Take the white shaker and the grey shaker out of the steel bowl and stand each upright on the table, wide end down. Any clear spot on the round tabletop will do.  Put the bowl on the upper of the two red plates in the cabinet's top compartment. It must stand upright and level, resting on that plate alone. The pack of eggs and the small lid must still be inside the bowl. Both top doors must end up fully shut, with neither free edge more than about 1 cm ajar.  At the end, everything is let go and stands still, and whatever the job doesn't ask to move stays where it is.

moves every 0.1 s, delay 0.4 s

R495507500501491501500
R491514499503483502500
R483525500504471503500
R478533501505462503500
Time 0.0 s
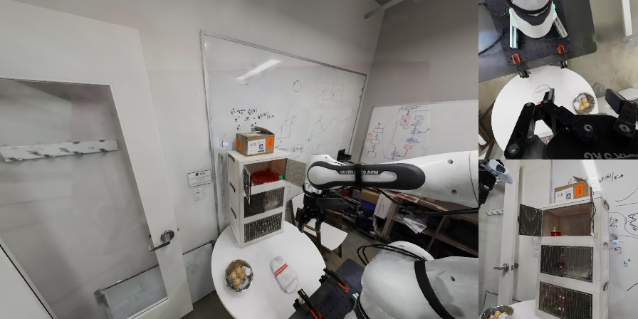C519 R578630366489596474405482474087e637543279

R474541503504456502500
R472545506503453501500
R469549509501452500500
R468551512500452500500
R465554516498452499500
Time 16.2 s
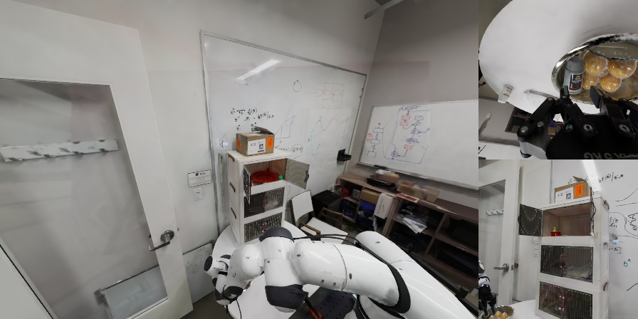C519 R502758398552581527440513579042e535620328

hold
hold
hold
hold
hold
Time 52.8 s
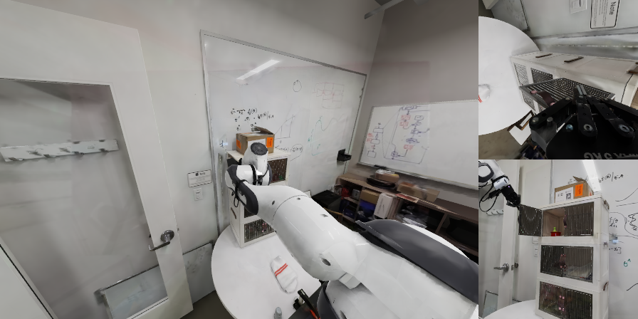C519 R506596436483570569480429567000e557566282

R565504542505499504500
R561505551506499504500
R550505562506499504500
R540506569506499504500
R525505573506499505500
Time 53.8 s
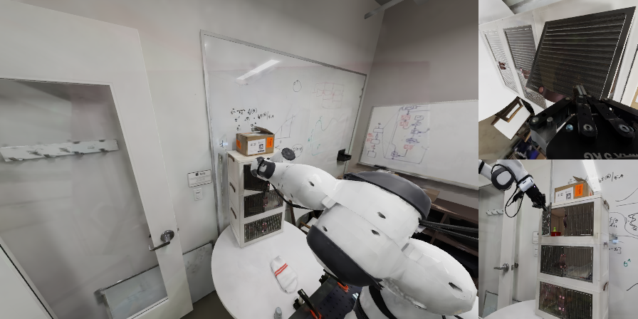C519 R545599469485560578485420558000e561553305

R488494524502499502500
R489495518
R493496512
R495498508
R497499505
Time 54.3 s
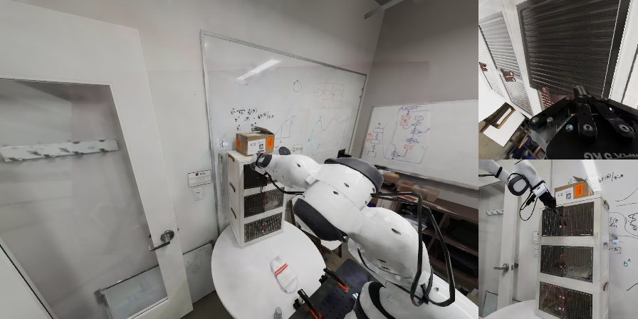C519 R543599485484558580486419557000e561552322

R498499505
R498499505
R498499505
R498499505
R498499505
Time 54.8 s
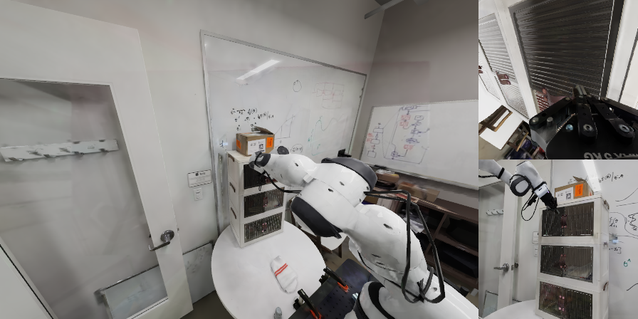C519 R542598487483558580486418556000e561552323

R503498496
R507498487
R517496469501501501529
R525495452501500501529
R528497444500500502540
R527501442500499502540
R523507452499499502540
R520509461499499501540
R515511475499500501540
R510510485499500501540
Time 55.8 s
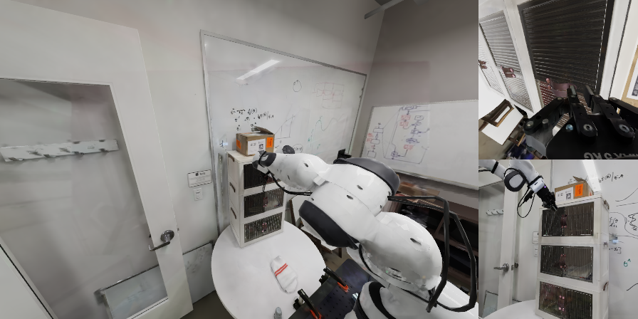C519 R548593477484557581487418555024e563550315

R507509492500500500532
R506507495500500500523
R505506496500500500514
R505505496500500500505
R504505496
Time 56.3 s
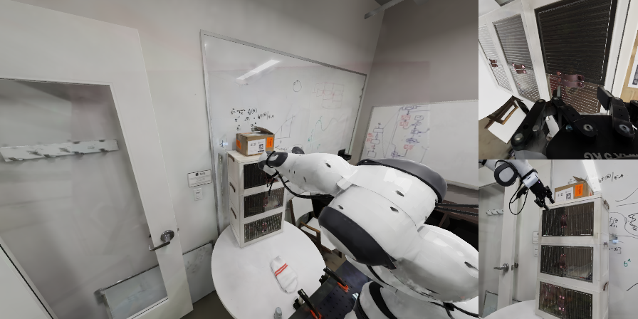C519 R553594467483557580488418556073e568547304

R502503497
R500502498
hold
hold
hold
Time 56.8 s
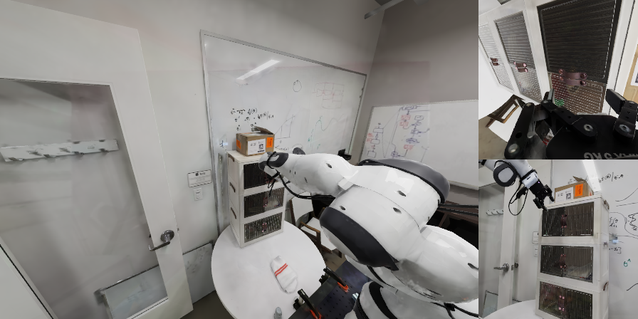C519 R554595466483557580487418556087e569547304

hold
hold
hold
hold
hold
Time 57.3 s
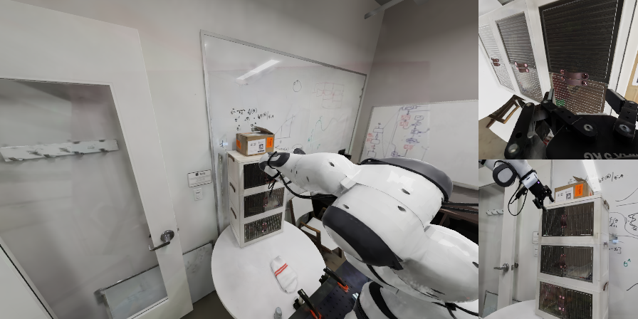C519 R554596465483557580487418556087e570546304

hold
hold
hold
hold
hold
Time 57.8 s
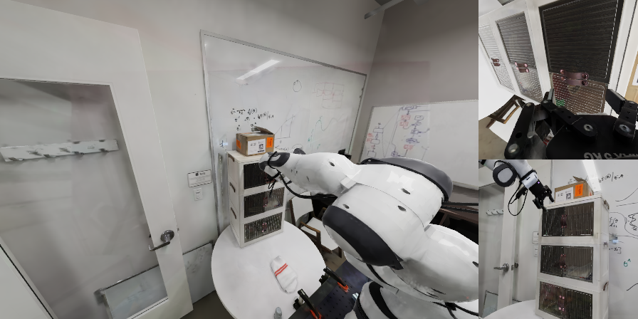C519 R554596465483557580487418556087e570546304

hold
hold
hold
hold
hold
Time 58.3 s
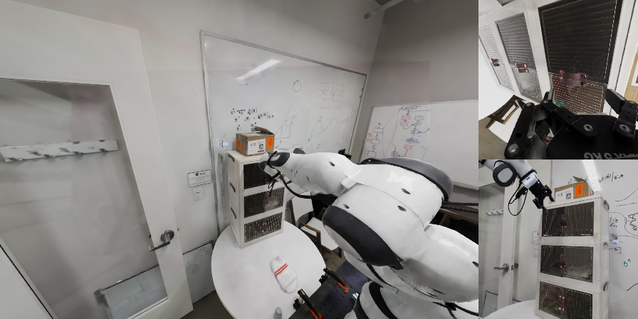C519 R554595466483557580487418556087e570546304

done
